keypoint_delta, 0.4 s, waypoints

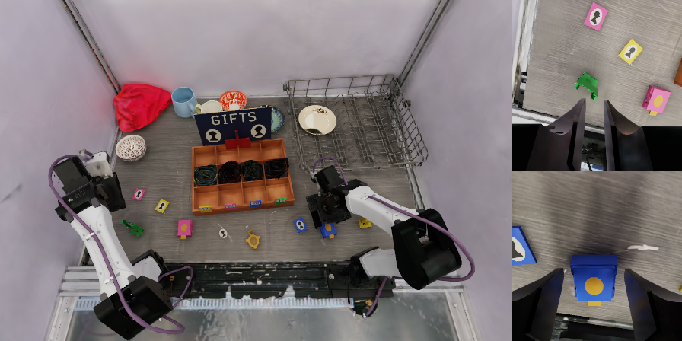R 218 952 345, -5 98 20, 96 0 27, 63. L -413 784 348, -16 82 55, 96 0 28, 16. Camera 978, -2 87 50, 100 2 0

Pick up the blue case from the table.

R498502501504500500495500499 L500500500504500501496500499
